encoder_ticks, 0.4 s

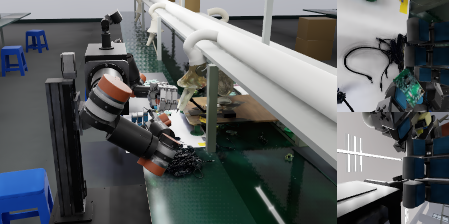R joints 146 -90 -11 93 -149 17 -153, 196 79 173, 9 48 87, 57 -74 35, 0, tips -98 -74 130, -84 -87 117, -50 -87 91, -26 -102 86. L joints -108 -64 -50 100 -126 -48 -99, 251 112 155, -16 -25 -96, 52 -85 13, 9, tips -99 70 133, -97 111 133, -52 94 101, -26 107 91. Camera 42 -1768 838, 13 93 -34, 99 -14 0
3707,1019,1923,3100,355,2241,307,0,-98,-74,130,-84,-87,117,-50,-87,91,-26,-102,86,819,1314,1483,3189,615,1497,918,9,-99,70,133,-97,111,133,-52,94,101,-26,107,91

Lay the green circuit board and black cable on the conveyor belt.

3709,1020,1920,3096,356,2235,307,0,-98,-74,130,-84,-88,117,-50,-88,92,-26,-102,86,819,1314,1483,3189,615,1497,918,7,-98,70,133,-96,111,133,-52,94,101,-26,107,91
